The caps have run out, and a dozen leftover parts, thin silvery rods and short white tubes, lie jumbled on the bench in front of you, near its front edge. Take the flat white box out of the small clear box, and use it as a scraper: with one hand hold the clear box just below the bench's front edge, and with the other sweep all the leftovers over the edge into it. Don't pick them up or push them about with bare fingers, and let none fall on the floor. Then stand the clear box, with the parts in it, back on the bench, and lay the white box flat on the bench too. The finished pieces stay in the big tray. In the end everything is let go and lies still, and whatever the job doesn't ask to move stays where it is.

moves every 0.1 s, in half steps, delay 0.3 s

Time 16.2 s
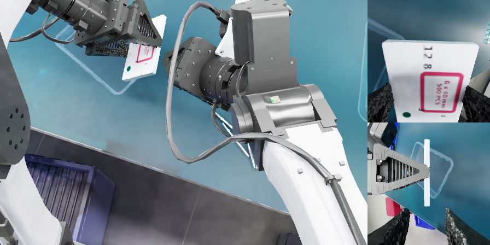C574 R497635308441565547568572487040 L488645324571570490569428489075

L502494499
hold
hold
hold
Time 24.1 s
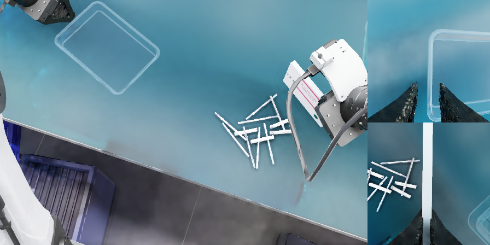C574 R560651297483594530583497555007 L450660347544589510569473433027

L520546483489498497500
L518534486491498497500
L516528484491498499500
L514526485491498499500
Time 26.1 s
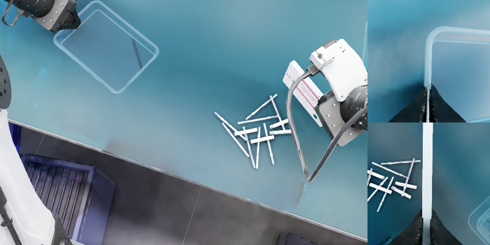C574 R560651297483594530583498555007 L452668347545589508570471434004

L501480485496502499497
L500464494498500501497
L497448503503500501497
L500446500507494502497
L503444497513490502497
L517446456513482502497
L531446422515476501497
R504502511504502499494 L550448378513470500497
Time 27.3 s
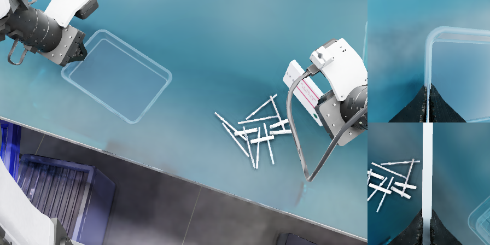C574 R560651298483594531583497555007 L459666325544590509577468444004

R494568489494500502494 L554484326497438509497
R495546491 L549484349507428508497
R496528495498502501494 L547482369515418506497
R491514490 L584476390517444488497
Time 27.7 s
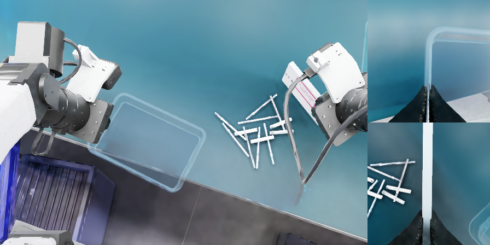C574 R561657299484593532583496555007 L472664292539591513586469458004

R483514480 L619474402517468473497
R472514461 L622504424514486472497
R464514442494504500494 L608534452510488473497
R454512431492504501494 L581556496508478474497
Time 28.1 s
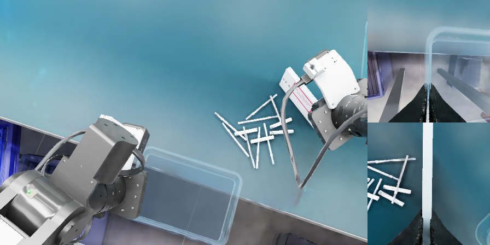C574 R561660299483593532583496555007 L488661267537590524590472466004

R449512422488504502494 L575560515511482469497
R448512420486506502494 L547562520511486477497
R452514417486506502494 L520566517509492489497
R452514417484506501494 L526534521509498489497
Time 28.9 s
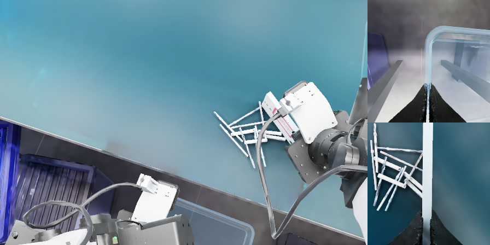C574 R551661287484592536583493555007 L494687252531593521591478465004

R464514421481504500494 L547476541508500485497
R475506437483504499494 L552472531508504485497
R486498452485504499494 L549472526508504485497
R494494462489504497494 L545474521508504485497
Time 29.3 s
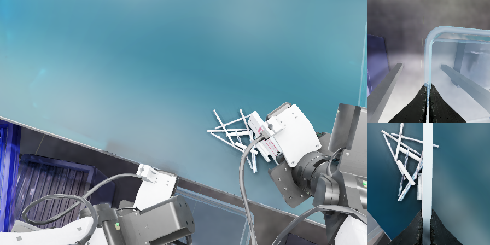C574 R544661278483592536583494556007 L494689257530593523592478468004

R497492472491504497494 L540476520506502485497
R499482473489504497494 L540476520506502485497
R499474471487502498494 L540476520506502485497
R501450491495494497494 L537478517506502487497
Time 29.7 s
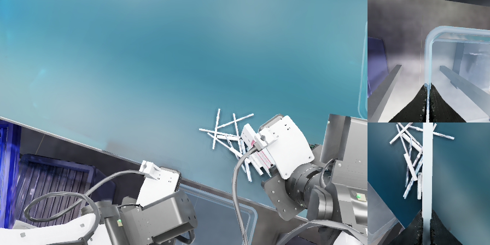C574 R542660274482593532583497556007 L496689259531592523592478468004

R504428511504484494494 L527484512505502490497
R505438540507458496494 L515490506503502495497
R504458556503436497494 L505494503
R507488571494420500494 L503496503
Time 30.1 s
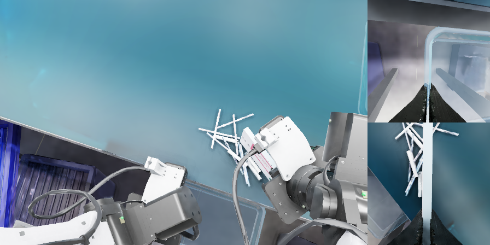C574 R541657272481594528582499557007 L499686260535590525591474467004

R505502578488410502494
R509496602494418502494
R514492618501428502494
R509502584503452501494
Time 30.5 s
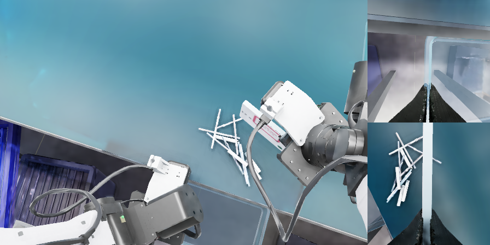C574 R545651287475594525563496577007 L500686261536590525590473466004

R501514542499470503494
R491522490491484503494
R488522477487492504494
R490512476489496504494
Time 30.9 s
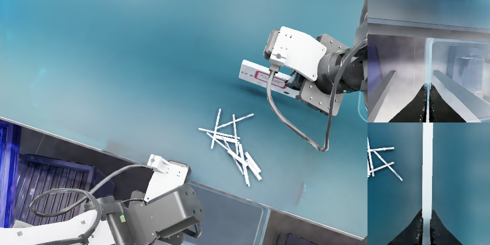C574 R549652310470593520536491593007 L501685261537589525590473466004

R490508476489498506494
R490508476489498506494
R490508476489498506494
R490510476489498504494
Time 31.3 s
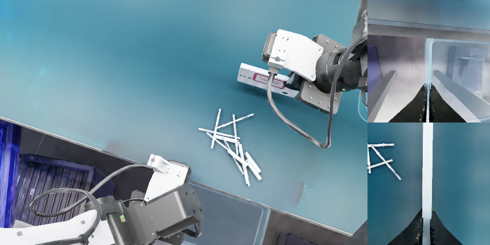C574 R549654310470593518532492594007 L501685261537589525590473466004

R490510476487500504494
R491510478489500504494
R492508482489500504494
R494506487492500503494
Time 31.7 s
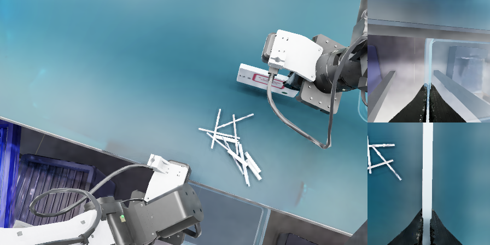C574 R549654310469593518531492595007 L501685261537589525590473466004

R495504491
R497500497
hold
hold
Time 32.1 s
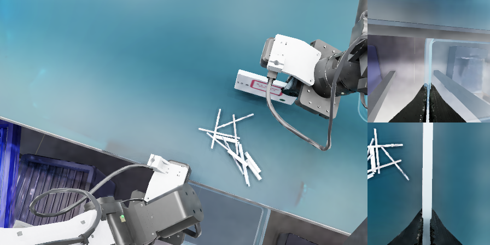C574 R548655307468594514531497595007 L501685261537589525590473466004

hold
R508500499 L496500499
R516500497501498497494 L493502498500502500497
R523506501505498496494 L490500501
R534514506507500496494 L486502502500500500497
R527530504505502496494 L485506499
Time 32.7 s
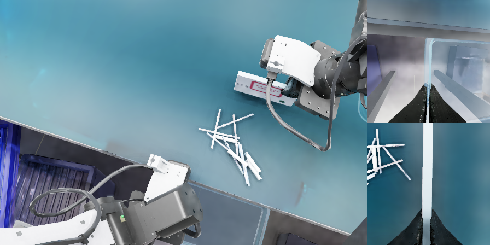C574 R548655307468594513531498595007 L501685261537589525590473466004

R520540508505500496494 L484510495
R511538509 L485510492
R510528511505498496494 L485510492
R510518511507498496494 L485510492
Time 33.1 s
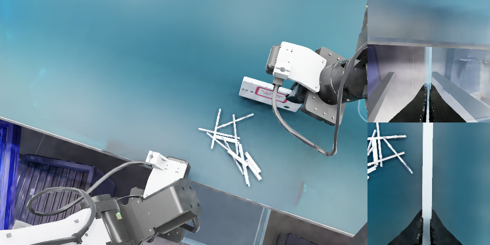C574 R550658305467594512532499595007 L501684263538589526590471466004

R511516507508500493494 L485510492
R506516494508500493494 L485510492
R501516479506500492494 L487508494
R497516465504500492494 L495504497
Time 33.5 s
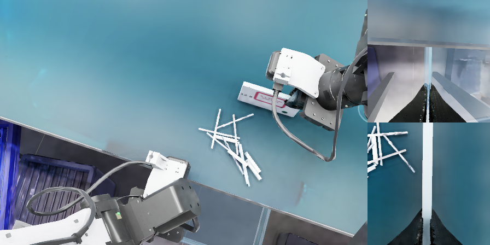C574 R551661304465593512532500595007 L501684262538589526590471466004

R490516451500500494494
R486516437494500494494
R481516424488500496494
R479516418484502497494
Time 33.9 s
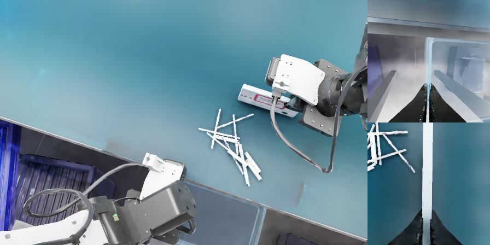C574 R550661303467593518532493594007 L499685262537589525590473466004

R479516416482502497494
R476516415482502497494
R476516413480502498494
R474516409480502498494
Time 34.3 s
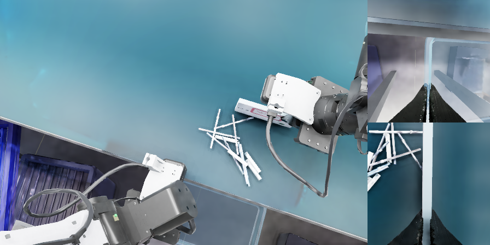C574 R548661297468592521531489594007 L499685262537589525590473466004

R474516409480504498494
R476516407480504498494
R476516407479504499494
R476516409479504499494
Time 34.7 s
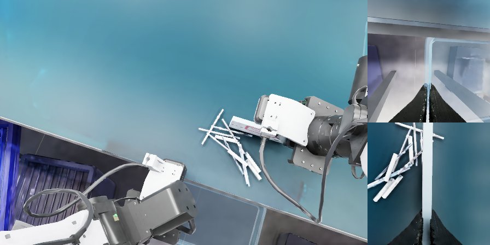C574 R545661289467592522530489595007 L499685262537589525590473466004

R476516407479504499494
R477516404479504499494
R476516403478504497494
R476516403476504497494
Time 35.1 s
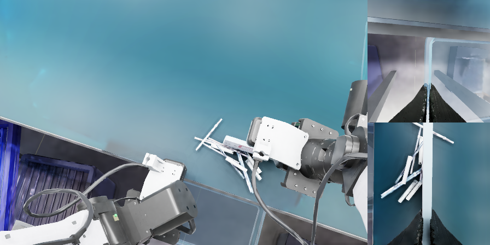C574 R542661281467592522531488594007 L499685262537589525590473466004

R476516403476504497494
R479516404476502497494
R479516404478502497494
R481516409480502498494
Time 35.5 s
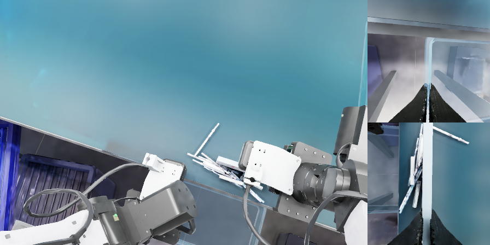C574 R539661272467592522531489594007 L499685262537589525590473466004

R483516415480502498494
R488516430482502497494
R492516444482502496494
R496516449480502496494
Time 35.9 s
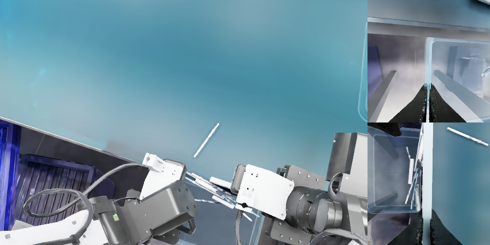C574 R536661264467592521531489594007 L499685262537589525590473466004

R497512453480502496494
R503482470486502496494
R502458474488502496494
R511426509500500494494
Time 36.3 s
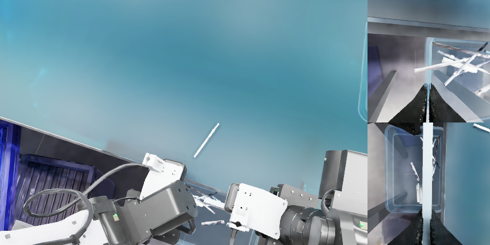C574 R534663256466593514531497595007 L499685262537589525590473466004

R523400549514498491494
R539408599518500490494
R550432625514502491494
R547466642506506492494
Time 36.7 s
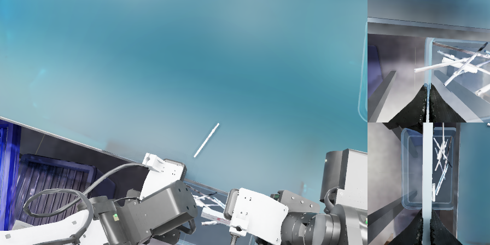C574 R533658254465593508531504595007 L499685262537589525590473466004

R541484649502508493494
R523486665508506491494
R511484682514504491494
R495494664518500490494
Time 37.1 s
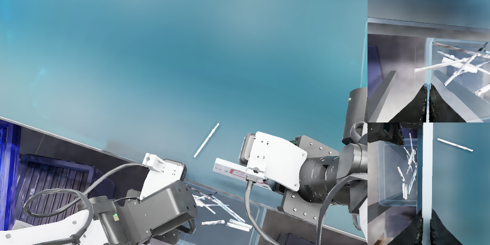C574 R538650271465593509532503595007 L499685262537589525590473466004

R487502639518500490494
R493506587514500491494
R499504555510502492494
R507496535510504492494
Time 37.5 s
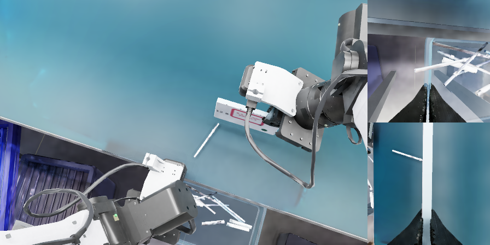C574 R538651295465593509531503595007 L499685262537589525590473466004

R511490532512504492494
R511488532512502492494
R511488532514502491494
R511488532514502491494
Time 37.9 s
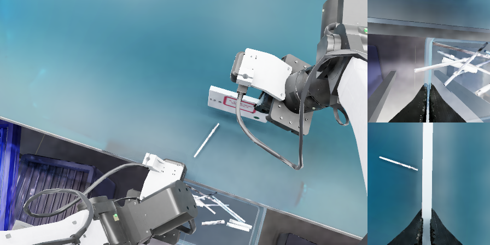C574 R536653299465593508531504595007 L499685262537589525590473466004

R511490532512502492494
R507488529512502492494
R505490522509500495494
R502496512
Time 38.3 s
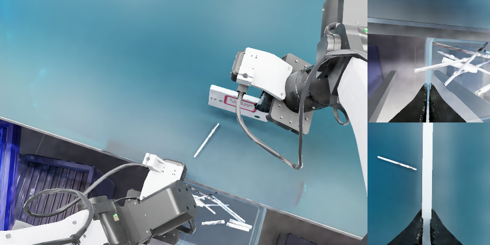C574 R537653300466594509531502595007 L499685262537589525590473466004

R502498506
hold
hold
hold
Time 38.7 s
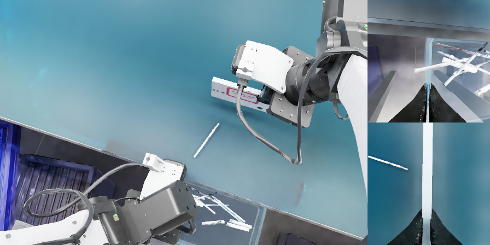C574 R537652303468594513531498595007 L499685262537589525590473466004

hold
R491500499500504500494 L488504496499508503497
R482500497 L475506489496518508497
R468502492503504501494 L454508494496518508497
R455502485504500501494 L436506496496518506497
R465518482506500500494 L429504509497506503497
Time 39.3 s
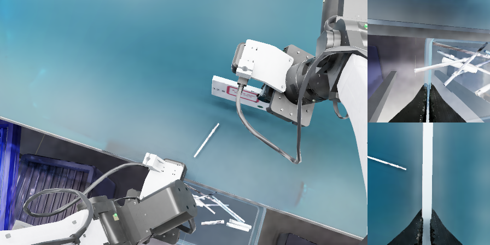C574 R537652304469594513532497595007 L498686262537590525590473465004

R477524489508500499494 L431502514498498501497
R493530492508502499494 L451504506497498503497
R501538491506502498494 L470506493497502503497
R500532487502502499494 L486508482495508504497
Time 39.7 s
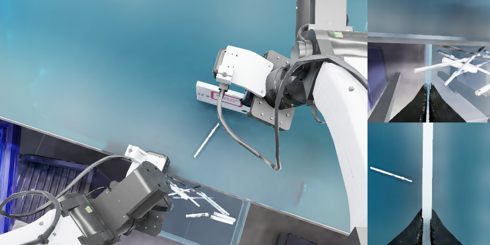C574 R531656302468594512531498595007 L490685266538589527590472466004

R499524485 L492506482494506502497
R498520482 L492506484494504502497
R496518476 L491506486494502502497
R492518463496504499494 L491506486494502502497
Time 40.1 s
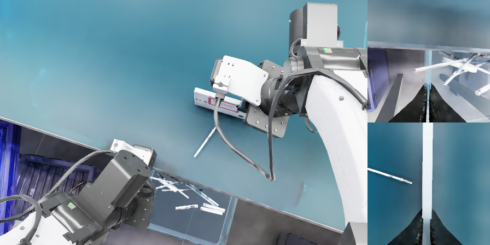C574 R530660302468594514531497595007 L487685268537588528590473467004

R488518449 L491506486494502502497
R482518432493502498494 L494506487
R478516421491500499494 L495504491
R474516409489500499494 L496502495
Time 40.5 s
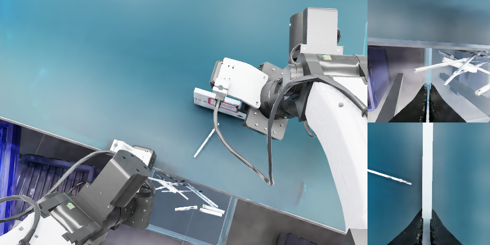C574 R530661301468593517532494594007 L486685268537589528590473467004

R476516407487500500494
R478516406485500501494
R480516408485502501494
R481516405485502501494
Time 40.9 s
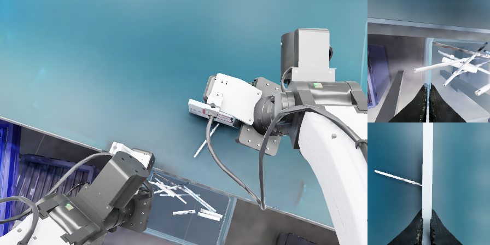C574 R527661296469593520532491594007 L485685266537589525590473466004

R480516401483502499494
R481516403483502499494
R483516404483504499494
R484516402483504499494
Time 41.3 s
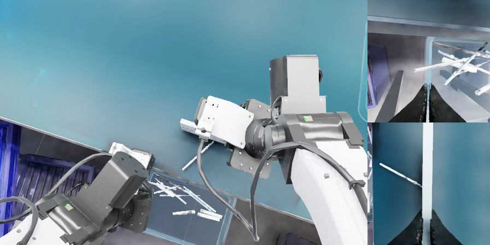C574 R524661287469593520532491594007 L485685266537589525590472466004

R486516401483504499494
R487516403485504499494
R488518405485504499494
R490516411487502498494
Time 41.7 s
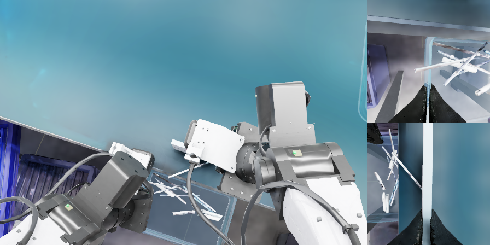C574 R520661278469593519532491594007 L485685266537589525590472466004

R493516420487500498494
R498516435487500498494
R502514449489502497494
R506514454489502497494
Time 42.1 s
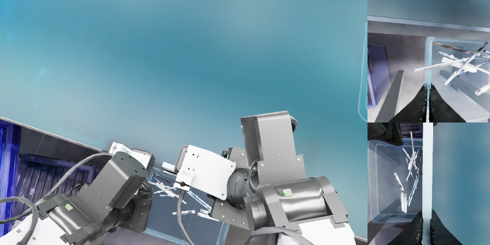C574 R517661269468593518531492595007 L485685266537589525590472466004

R510512453486502496494
R511490450484500497494
R511468450484498497494
R514432491495494497494
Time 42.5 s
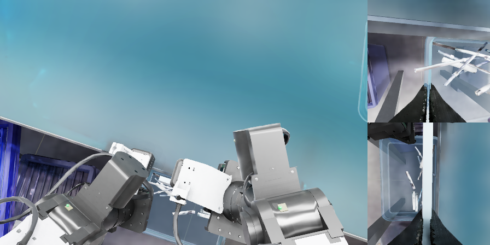C574 R516662265468594515531495595007 L485685266537589525590472466004

R514404537507492502494
R527418582509494501494
R539450599504496501494
R540494590496498501494
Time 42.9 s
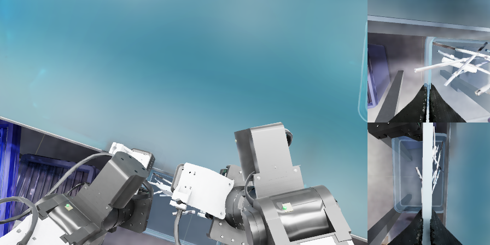C574 R517656263469595511530499595007 L485685266537589525590472466004

R535512581497500503494
R520516542495498504494
R509516514496496506494
R501506497497496505494
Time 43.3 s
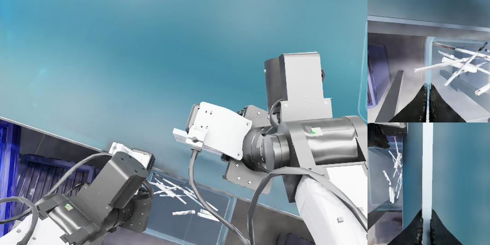C574 R523648282471594516532494595007 L485685266537589525590472466004

R499500496500496506494
R499498496502498506494
R501498496
R501498496
